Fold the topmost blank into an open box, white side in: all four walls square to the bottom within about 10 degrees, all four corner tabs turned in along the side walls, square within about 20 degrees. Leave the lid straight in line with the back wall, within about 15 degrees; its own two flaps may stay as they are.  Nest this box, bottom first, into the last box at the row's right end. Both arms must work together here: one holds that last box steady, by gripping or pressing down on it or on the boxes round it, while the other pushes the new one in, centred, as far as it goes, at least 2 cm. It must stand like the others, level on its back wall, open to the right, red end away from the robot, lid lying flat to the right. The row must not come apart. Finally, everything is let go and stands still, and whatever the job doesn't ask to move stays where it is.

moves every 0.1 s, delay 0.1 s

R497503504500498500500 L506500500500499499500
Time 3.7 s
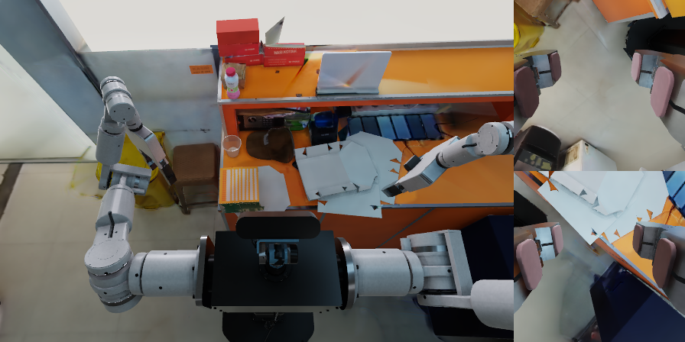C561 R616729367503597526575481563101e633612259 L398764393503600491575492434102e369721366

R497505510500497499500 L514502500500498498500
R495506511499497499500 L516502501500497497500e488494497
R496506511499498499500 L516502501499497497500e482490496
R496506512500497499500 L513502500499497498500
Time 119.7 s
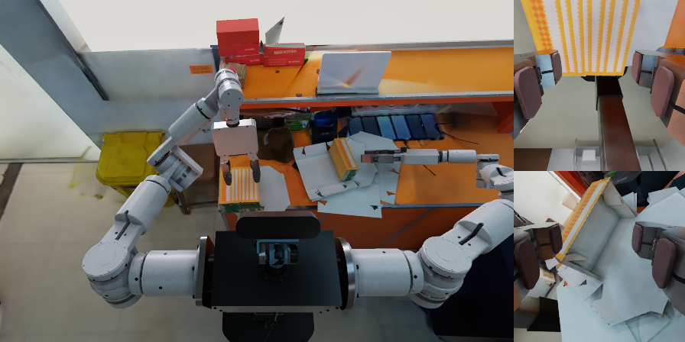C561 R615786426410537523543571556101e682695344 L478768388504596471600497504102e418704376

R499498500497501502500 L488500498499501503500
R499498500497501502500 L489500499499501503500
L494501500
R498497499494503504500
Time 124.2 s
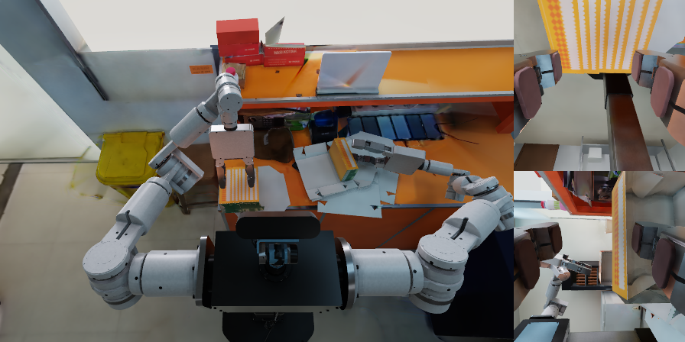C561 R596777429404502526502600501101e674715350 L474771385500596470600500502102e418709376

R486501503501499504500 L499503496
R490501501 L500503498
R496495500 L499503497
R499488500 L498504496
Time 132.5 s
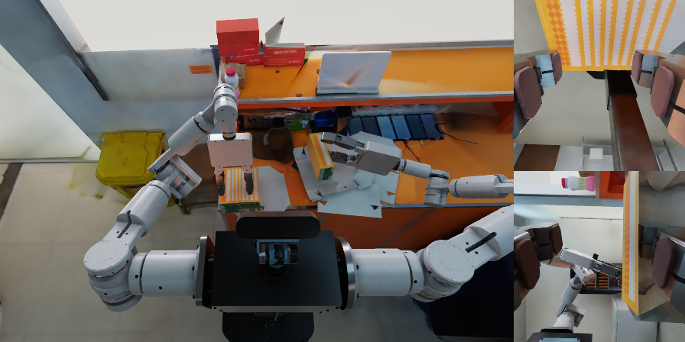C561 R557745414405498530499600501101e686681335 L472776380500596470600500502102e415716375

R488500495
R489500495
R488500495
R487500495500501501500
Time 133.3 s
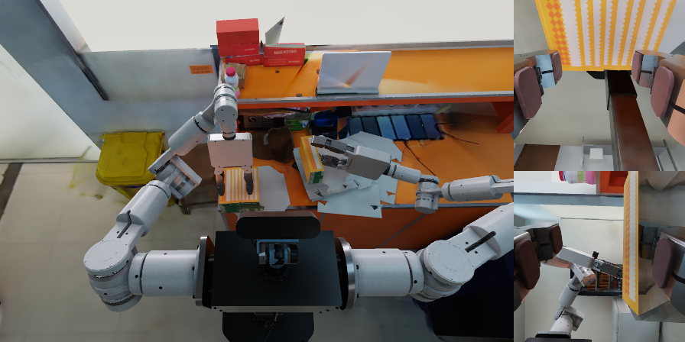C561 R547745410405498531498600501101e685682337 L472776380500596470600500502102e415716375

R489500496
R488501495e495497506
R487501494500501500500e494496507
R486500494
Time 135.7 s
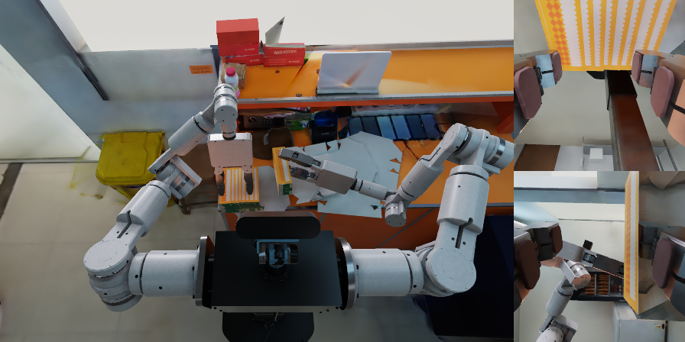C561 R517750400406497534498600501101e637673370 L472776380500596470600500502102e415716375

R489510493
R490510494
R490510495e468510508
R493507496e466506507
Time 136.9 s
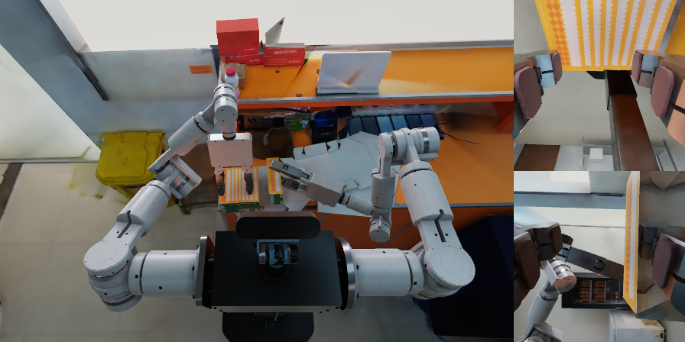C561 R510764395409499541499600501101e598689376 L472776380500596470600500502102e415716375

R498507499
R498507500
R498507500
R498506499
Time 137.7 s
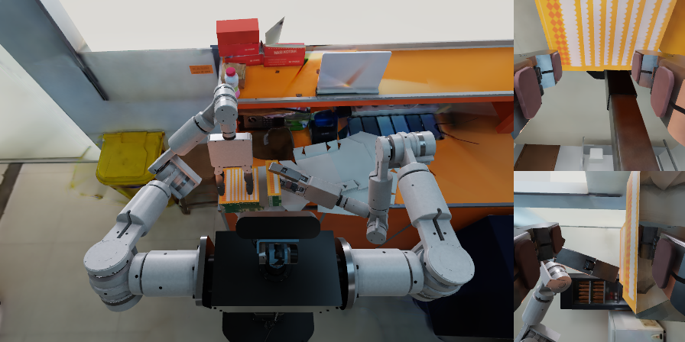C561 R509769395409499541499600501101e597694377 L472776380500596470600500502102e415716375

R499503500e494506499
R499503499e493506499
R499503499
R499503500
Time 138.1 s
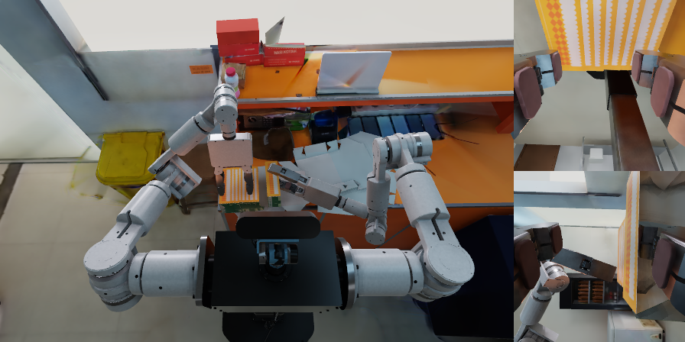C561 R508770395409499541499600501101e596696376 L472776380500596470600500502102e415716375

R499503500
R499502500
R499502500
R499502499
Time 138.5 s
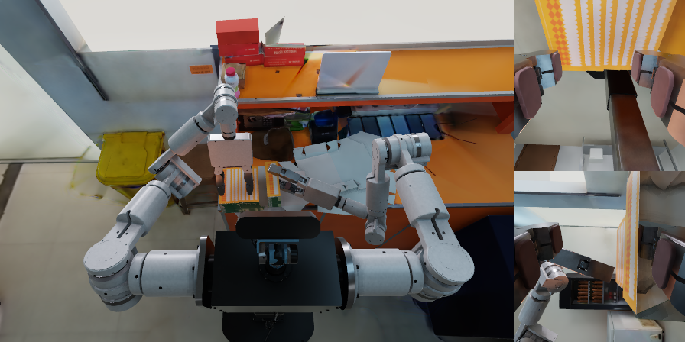C561 R508771395409499541499600501101e596697376 L472776380500596470600500502102e415716375

R499503499
R499503500
R500502500
R500502500e495504499
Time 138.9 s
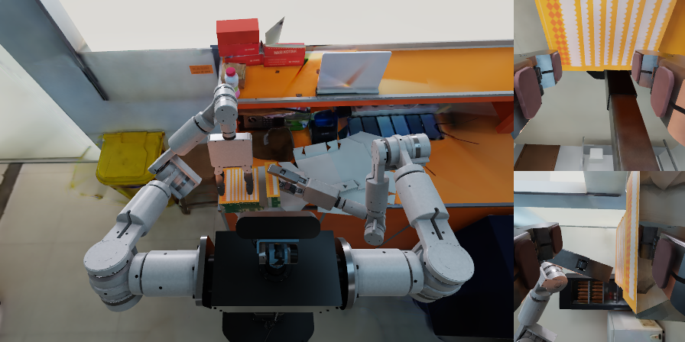C561 R508772395409499541499600501101e595698376 L472776380500596470600500502102e415716375

R499502500e494505499
R499502499
hold
hold
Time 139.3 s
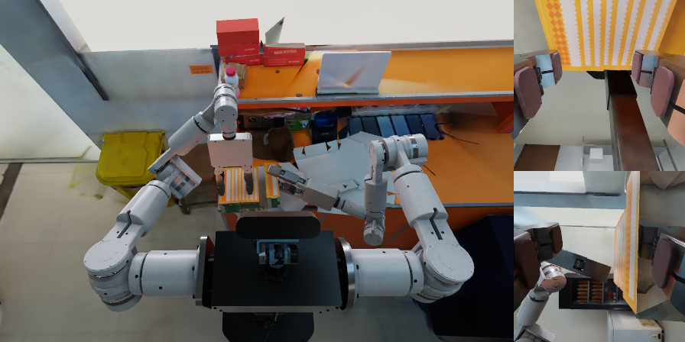C561 R508773395409499541499600501101e594699376 L472776380500596470600500502102e415717375

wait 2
R497502499 L498505500
R494503498 L496509500
R496502498 L497507500
R496502498 L499504500
R494503498 L500504500
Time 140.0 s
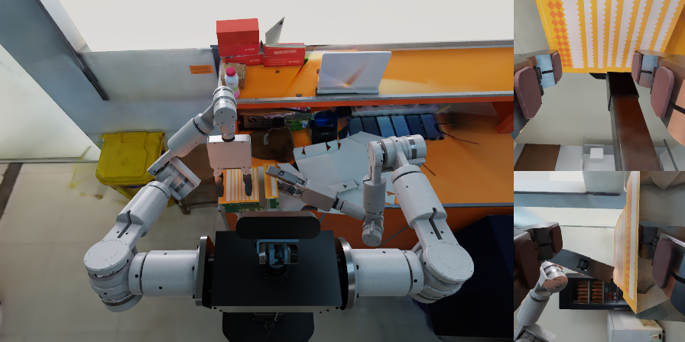C561 R506774394409499541499600501101e593700376 L471779379500595470600501501102e414718374

R493504497 L500504500
R493504497 L499504500
R496502498 L500503500
R499503499
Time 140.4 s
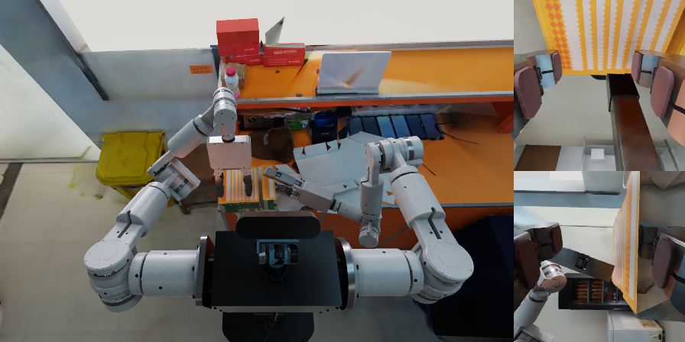C561 R504775393409499541499600501101e592701376 L471780379500595470600500501102e413719374

R500506500
R500506500
R500505500
R500505500
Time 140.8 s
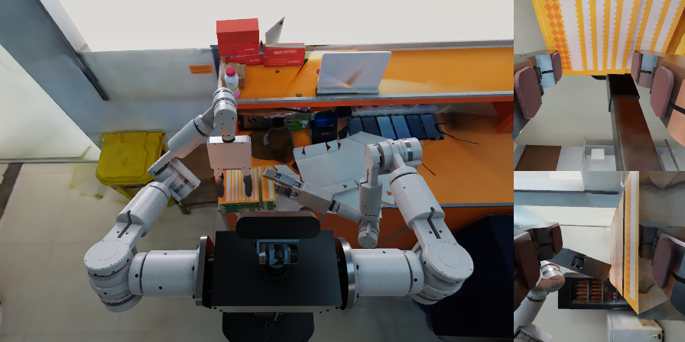C561 R503777393409499541499600501101e592703375 L471780379500595470600500500102e413719374

R500505500
R500503500
R500503500
R500503500
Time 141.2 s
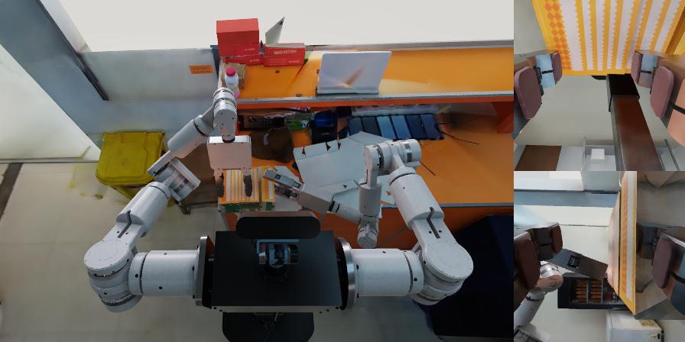C561 R503779393409499541499600501101e592705375 L471780379500595470600500500102e413719374

R500503500 Le497496501
R500503500 Le497496501
R500502500
R500502500
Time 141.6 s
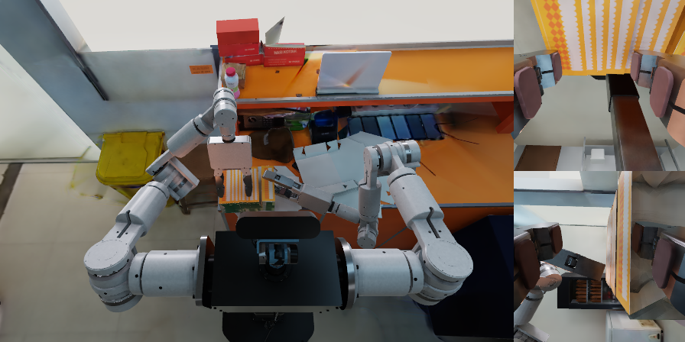C561 R503780393409499541499600501101e592706375 L472780379500595470600500500102e413718374

R500503500
R500503500
R500502500
R500502500
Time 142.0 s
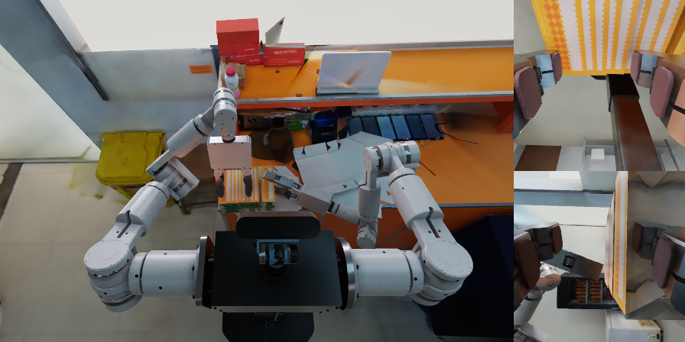C561 R503781393409499541499600501101e592707375 L472780379500595470600500500102e413718374

R500502500
R500503500e505504501
R500503500e505504500
hold
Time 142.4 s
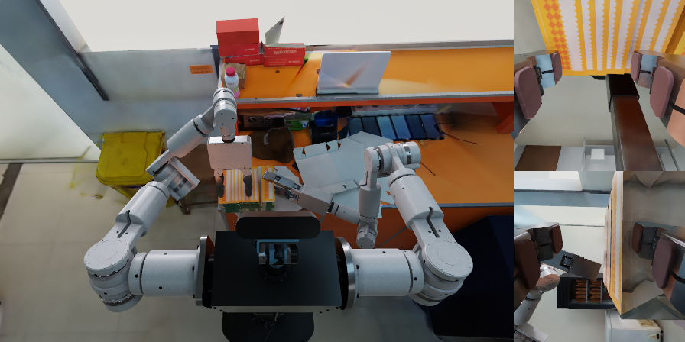C561 R503782393409499541499600501101e593708375 L471780379500595470600500500102e413718374

hold
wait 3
R501500505
R501501509
R501500509
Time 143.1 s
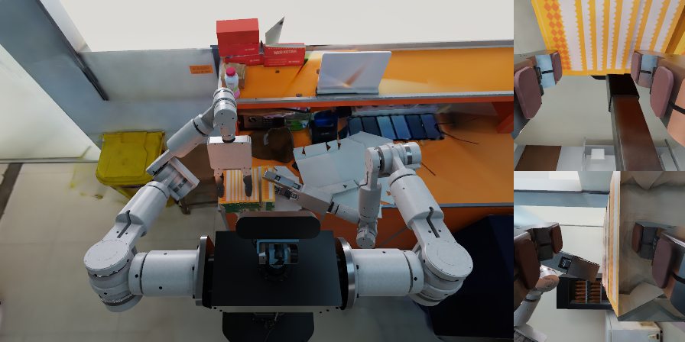C561 R504783395409499541499600501101e594708375 L471780379500595470600500500102e413718374

R501500508
R501500506
R497500502
R494500500
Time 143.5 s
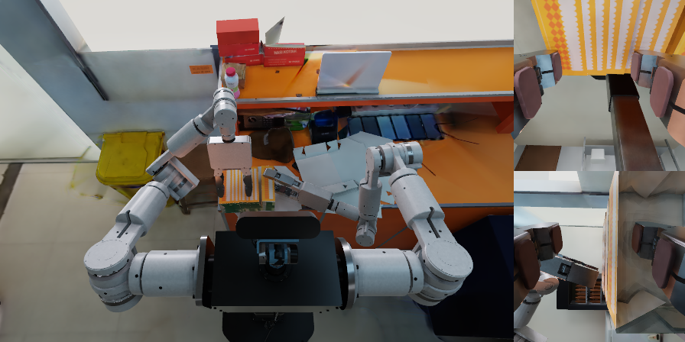C561 R504783397409499541499600501101e594707376 L471780379500595470600500500102e413718374

R494500500
R495500500
R495499500
R495500500
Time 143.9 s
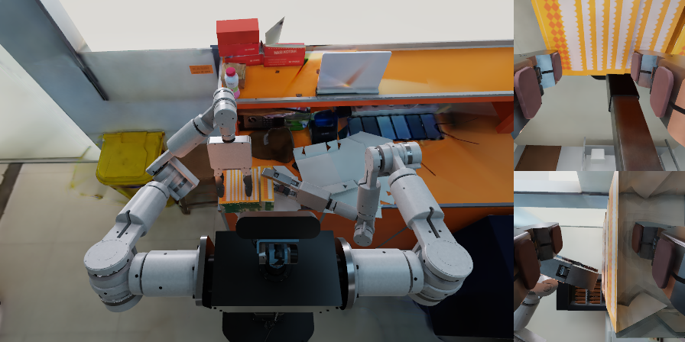C561 R502783397409499541499600501101e593707375 L471780379500595470600500500102e413718374

R496500500
R497500500
R497500500
R497500500
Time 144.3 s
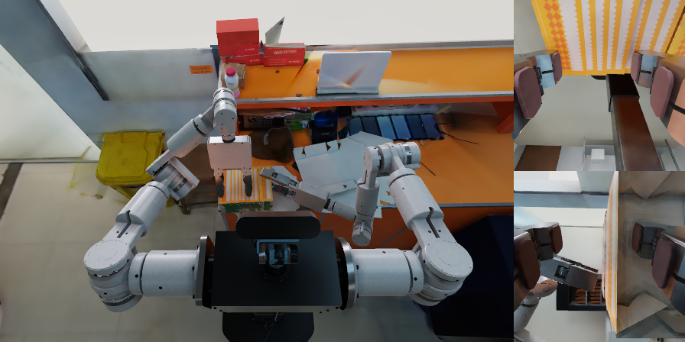C561 R500783397409499541499600501101e593707375 L471780379500595470600500500102e413718374

R497499499
R497499500
R497500500
R498500500
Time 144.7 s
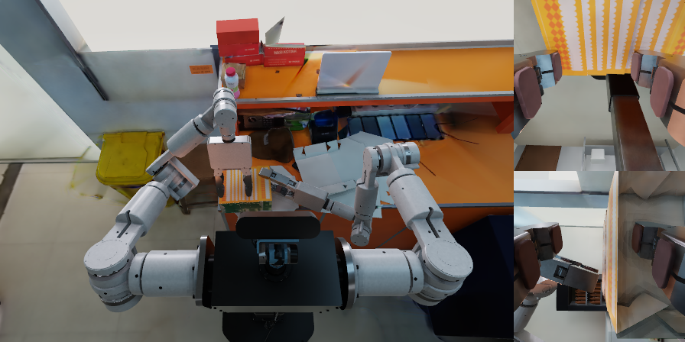C561 R499783397409499541499600501101e592707375 L471780379500595470600500500102e413718374

R498500500
R498500500e504501501
R497500500e505501501
R498500500
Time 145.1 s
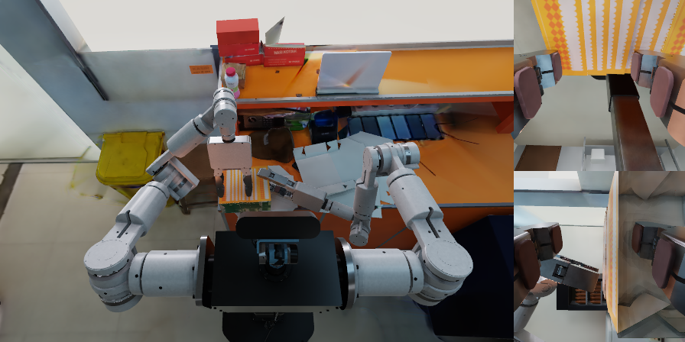C561 R498783397409499541499600501101e592706375 L471780379500595470600500500102e413718374

R498500500
R498500500
R498500500
R498500500
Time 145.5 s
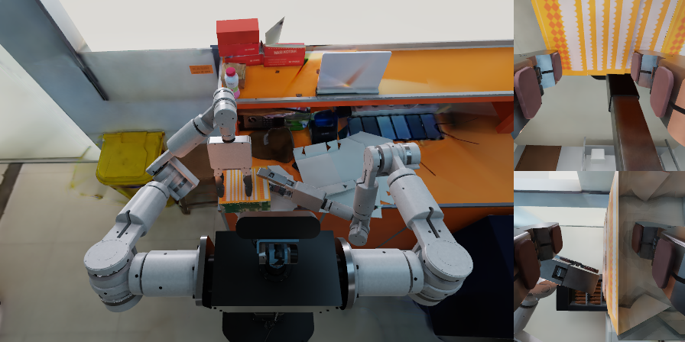C561 R497783397409499541499600501101e592706375 L471780379500595470600500500102e413718374

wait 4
R496501500 L499501500
R493503500 L499502500
R496502499
R496502499
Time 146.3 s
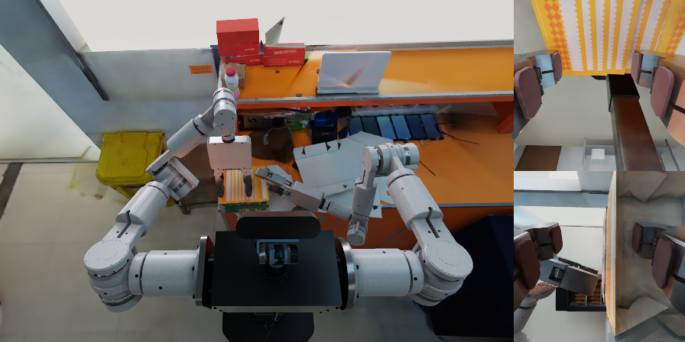C561 R495783398409499541499600501101e591707375 L471780379500595470600500500102e412718374

R494503499
R495502499
R496502499e504504500
R495502500e505504501
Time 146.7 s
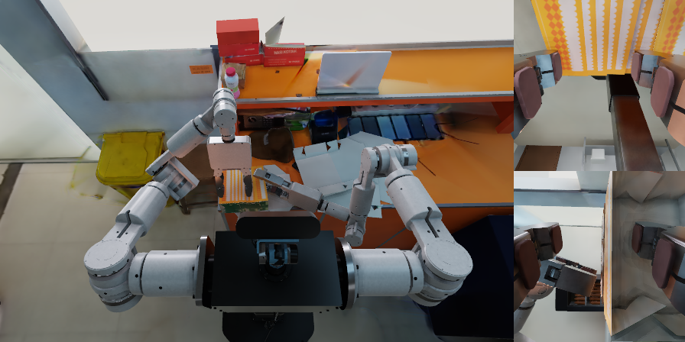C561 R493784397409499541499600501101e591708375 L471780379500595470600500500102e412719374

R496502501
R497502500
R497502499
R497502499
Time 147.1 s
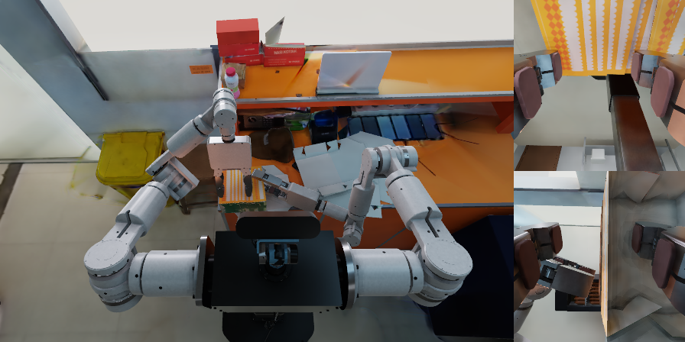C561 R492785397409499541499600501101e592709375 L471780379500595470600500500102e412719374

R497502500
R497501500
R498501500
R498501499e505503501
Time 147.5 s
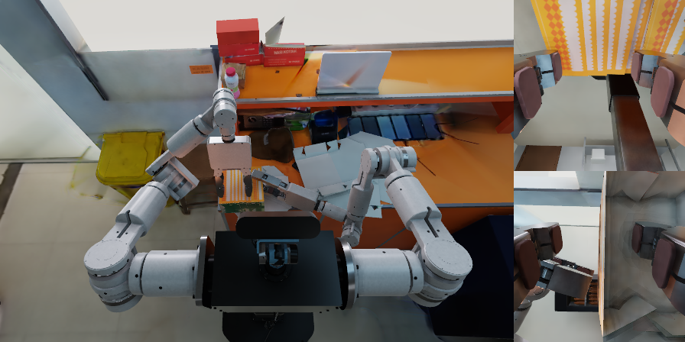C561 R490786397409499541499600501101e591709375 L471780379500595470600500500102e412719374

Re506503501
R499500501
R498501500
R498501500
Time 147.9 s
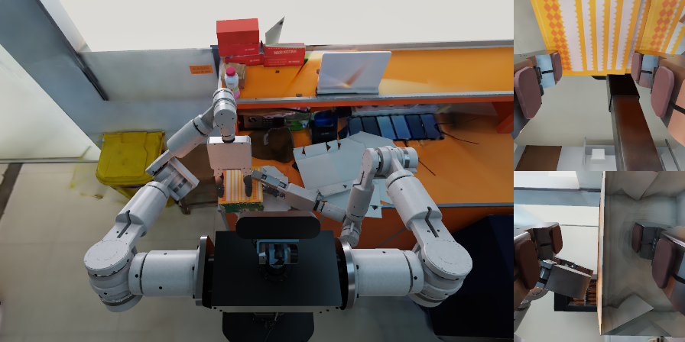C561 R490786397409499541499600501100e592710375 L471780379500595470600500500102e412719374

R498501500
R498501500
R497501499
R497501499
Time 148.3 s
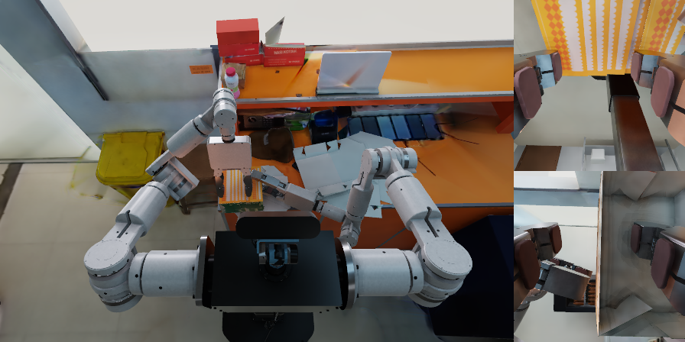C561 R489787397409499541499600501101e592710375 L471780379500595470600500500102e412719374

R498501500
Re505503500
Re505503501
hold
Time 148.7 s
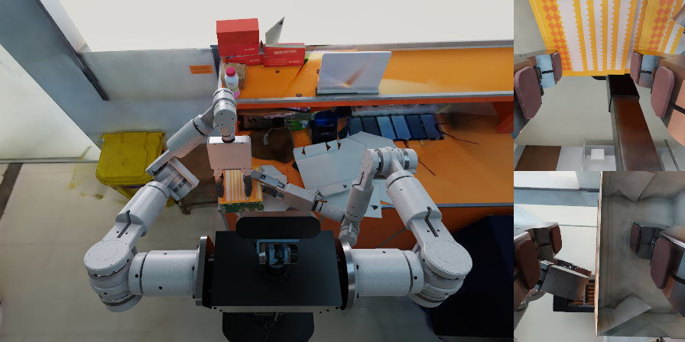C561 R489787397409499541500600502100e593710375 L471780380500595470600500501102e412718374

hold
hold
R505500497
R511499496
R514499496
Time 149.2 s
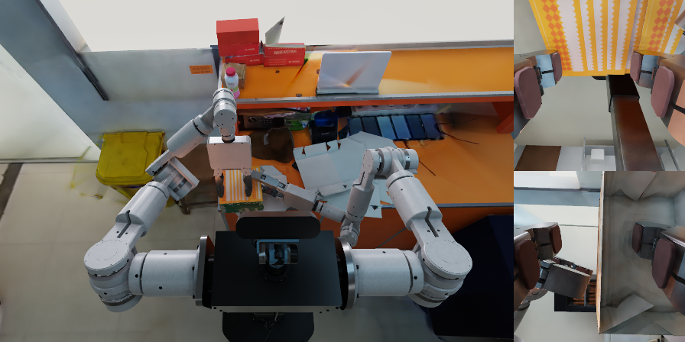C561 R490787396409499540499600501101e594711375 L471780380500595470600500501102e412719374

R514499496
R512499494
R512498493
R512498492
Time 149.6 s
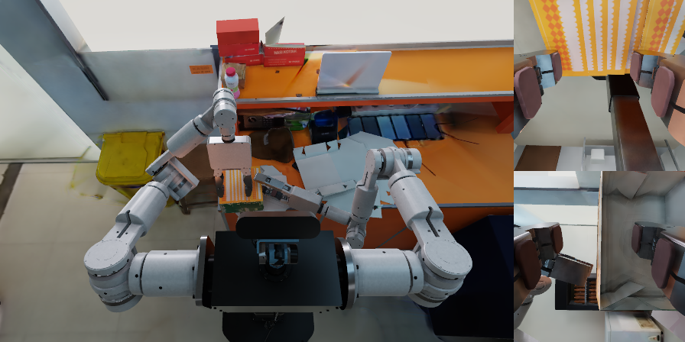C561 R495786393409499541499600501101e596711375 L471780380500595470600500501102e412719374

R511498493
R506498491
R503497490
R502497490
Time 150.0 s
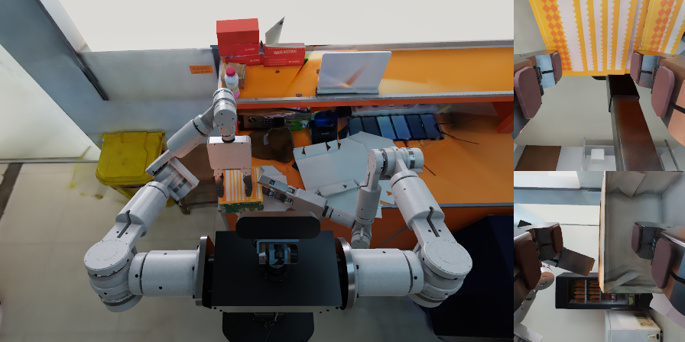C561 R498785390409499541499600501101e597711376 L471780380500595470600500501102e412719374

R501498491
R501499492
R501498494
R501499494
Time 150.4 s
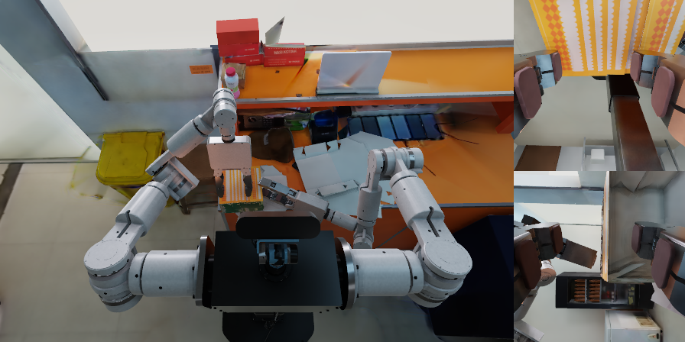C561 R499784387409499541499600501101e597712375 L471780380500595470600500501102e412719374

R500500494
R500501494
R500500496e493503498
R501500497e493503498
